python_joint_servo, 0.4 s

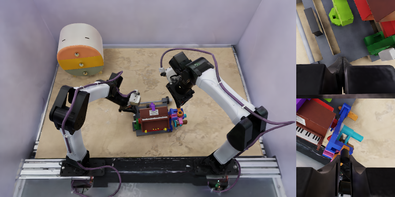R joints 33 93 92 -78 -6 -3, 238 -130 201, 9 20 -98, 60 -79 -10, 16. L joints -21 108 62 -33 53 76, 279 71 40, -20 -79 -58, -97 22 3, 0. Camera -162 13 966, 49 -1 -87, -1 -100 0
right.servo_j([0.580, 1.620, 1.609, -1.357, -0.109, -0.053])
right.gripper.move(0.016)
left.servo_j([-0.371, 1.889, 1.083, -0.583, 0.933, 1.322])
left.gripper.move(0.000)

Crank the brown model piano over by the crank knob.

right.servo_j([0.542, 1.572, 1.562, -1.368, -0.100, -0.091])
right.gripper.move(0.000)
left.servo_j([-0.366, 1.920, 1.057, -0.585, 0.850, 1.318])
